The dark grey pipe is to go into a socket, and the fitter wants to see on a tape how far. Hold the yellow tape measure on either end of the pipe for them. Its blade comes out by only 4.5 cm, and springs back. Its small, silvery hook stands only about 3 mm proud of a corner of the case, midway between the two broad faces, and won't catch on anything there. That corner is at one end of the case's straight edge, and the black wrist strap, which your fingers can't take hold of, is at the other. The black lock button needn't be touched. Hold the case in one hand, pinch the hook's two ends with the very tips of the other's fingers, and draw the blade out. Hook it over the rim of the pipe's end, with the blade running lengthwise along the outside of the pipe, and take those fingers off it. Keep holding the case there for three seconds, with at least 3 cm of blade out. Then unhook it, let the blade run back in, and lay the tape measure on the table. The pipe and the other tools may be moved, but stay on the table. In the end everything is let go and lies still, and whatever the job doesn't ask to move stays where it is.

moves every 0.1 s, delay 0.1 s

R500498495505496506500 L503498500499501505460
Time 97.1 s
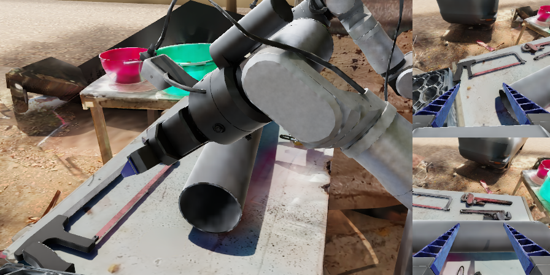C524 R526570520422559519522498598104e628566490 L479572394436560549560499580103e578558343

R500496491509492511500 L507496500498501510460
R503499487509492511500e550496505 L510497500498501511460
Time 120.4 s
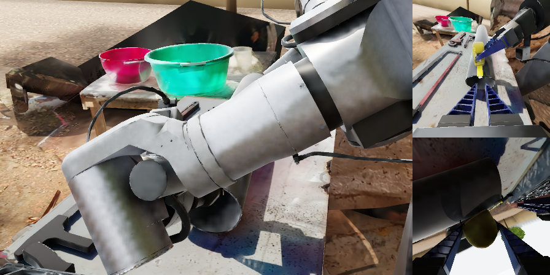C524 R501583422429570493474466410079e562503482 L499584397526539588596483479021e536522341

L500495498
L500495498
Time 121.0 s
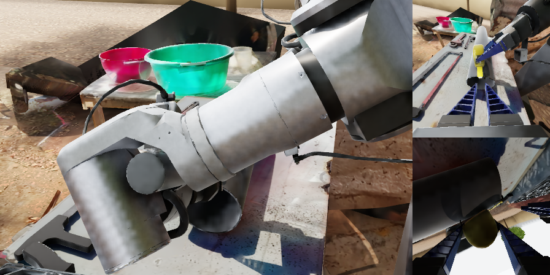C524 R501583422429570493474466410079e562504482 L498582397526539588596483479021e535520340

hold
R500498500
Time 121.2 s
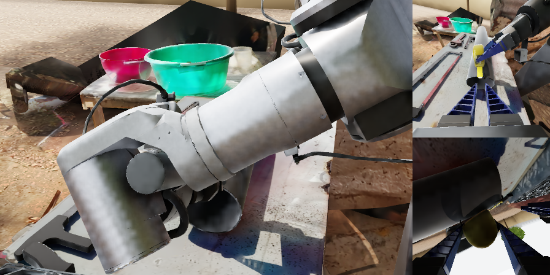C524 R501583422429570493474466410079e562503482 L498582397526539588596483479021e535520340

R500497500
R500497500
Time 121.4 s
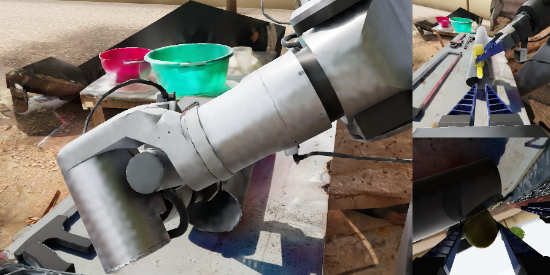C524 R501583422430571493474466410079e562503482 L498582397526539588596483479021e535520340

R499498500
R499498499
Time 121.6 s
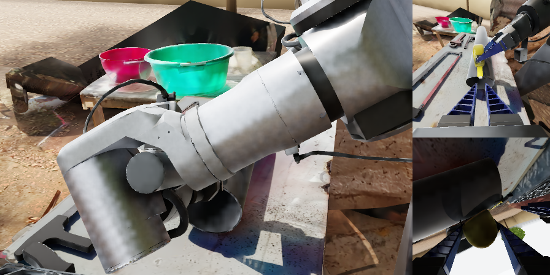C524 R501583422430571494474466410079e562503482 L499582397526539588596483479021e535520340

R499498499
R499498499
R499498499
R499498499
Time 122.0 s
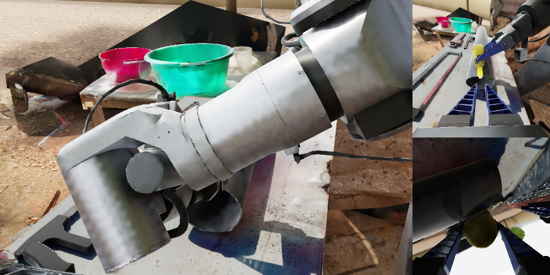C524 R501583422430571494474466410079e562503482 L499582397526539588596483479021e535520340

R499498499
R499498499
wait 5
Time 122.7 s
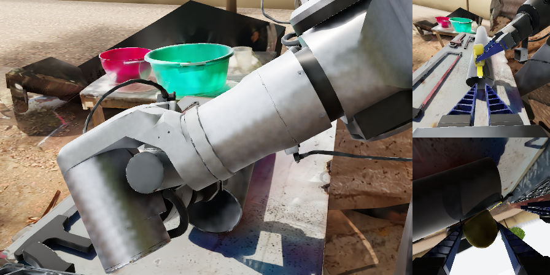C524 R501583422430571494474466410079e562503482 L499582397526539588596483479021e535520340

hold
hold
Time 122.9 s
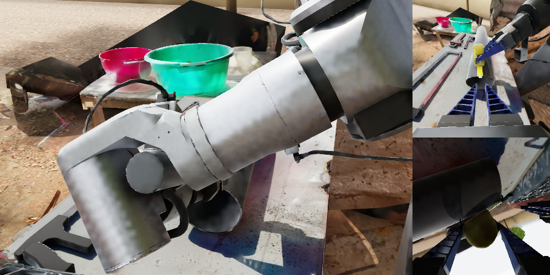C524 R501583422430571494474466410079e562503482 L499582397526539588596483479021e535520340

hold
hold
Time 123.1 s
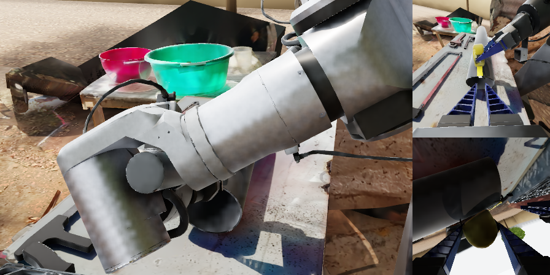C524 R501583422430571494474466410079e562503482 L499582397526539588596483479021e535520340

hold
hold
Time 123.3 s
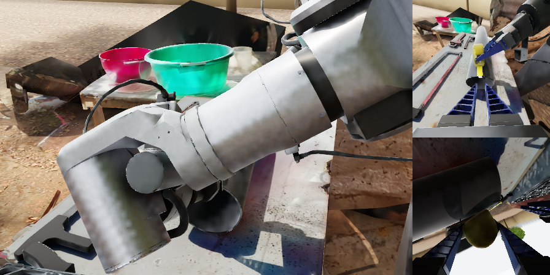C524 R501583422430571494474466410079e562503482 L499582397526539588596483479021e535520340

hold
hold
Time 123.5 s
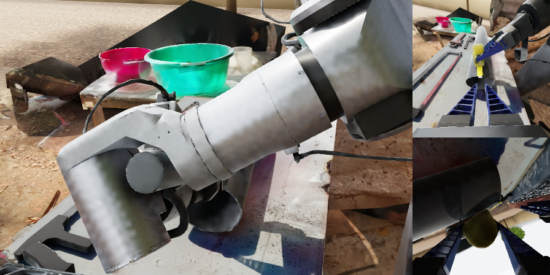C524 R501583422429571494474466410079e562503482 L499582397526539588596483479021e535520340

hold
hold
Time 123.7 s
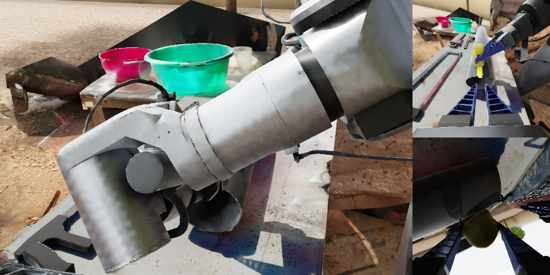C524 R501583422429571494474466410079e562503482 L499582397526539588596483479021e535520340

hold
hold
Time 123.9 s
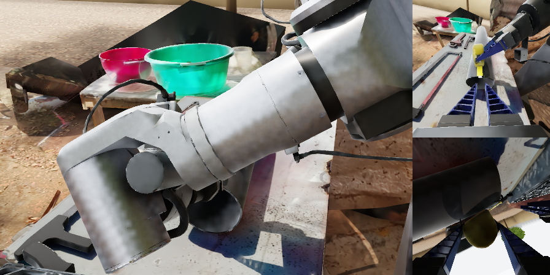C524 R501583422429571494474466410079e562503482 L499582397526539588596483479021e535520340

hold
hold
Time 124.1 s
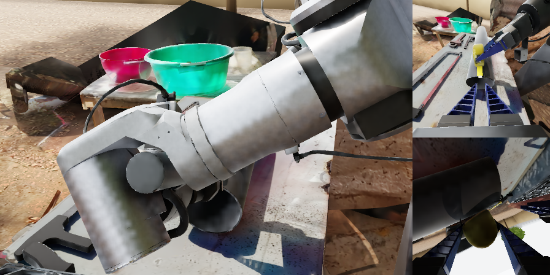C524 R501583422429571494474466410079e562503482 L499582397526539588596483479021e535520340

hold
hold
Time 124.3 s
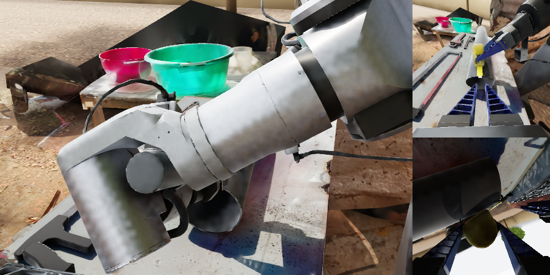C524 R501583422429571494474466410079e562503482 L499582397526539588596483479021e535520340

hold
hold
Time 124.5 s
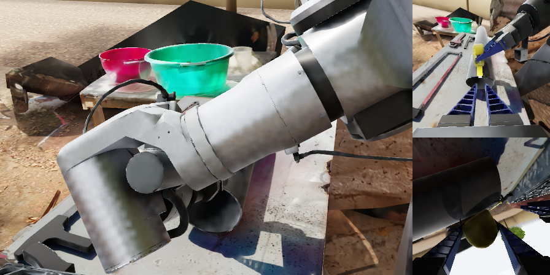C524 R501583422429571494474466410079e562503482 L499582397526539588596483479021e535520340

hold
hold
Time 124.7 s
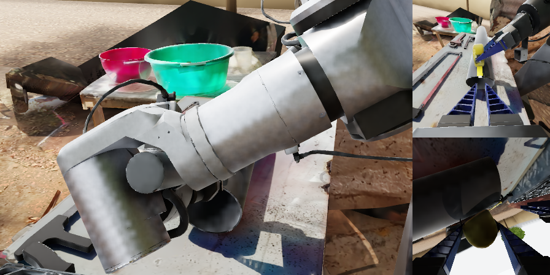C524 R501583422429571494474466410079e562503482 L499582397526539588596483479021e535520340

hold
hold
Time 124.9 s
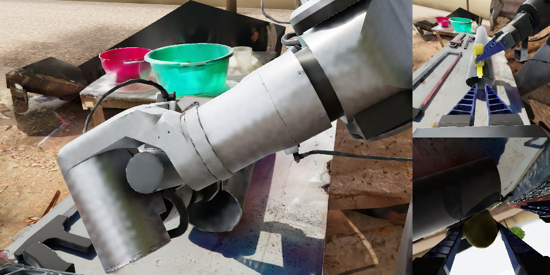C524 R501583422429571494474466410079e562503482 L499582397526539588596483479021e535520340

hold
hold
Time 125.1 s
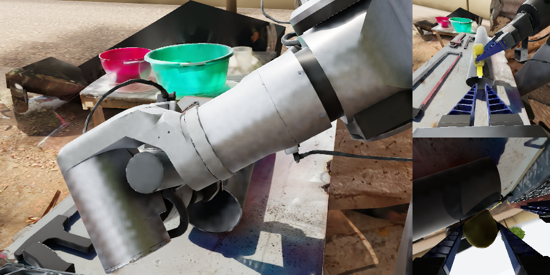C524 R501583422429571494474466410079e562503482 L499582397526539588596483479021e535520340

hold
hold
